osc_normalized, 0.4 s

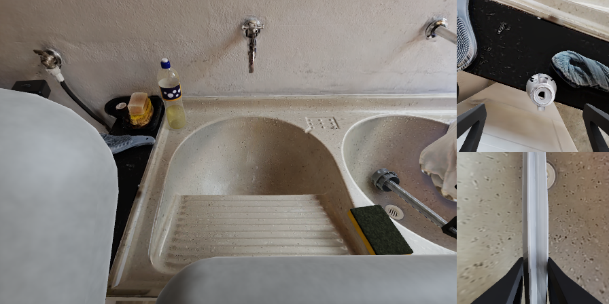R 319 -506 -89, 40 6 -91, 11 -99 -1, 21. L 365 424 177, 11 -33 -94, -95 -31 -1, 89. Base. Camera 63 62 479, 69 1 -72, 0 -100 -1

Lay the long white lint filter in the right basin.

[-0.015, -0.014, -0.055, -0.002, 0.000, 0.000, 1.00, 0.000, 0.000, 0.000, 0.000, 0.000, 0.000, -0.97, 0.000, 0.000, 0.000]
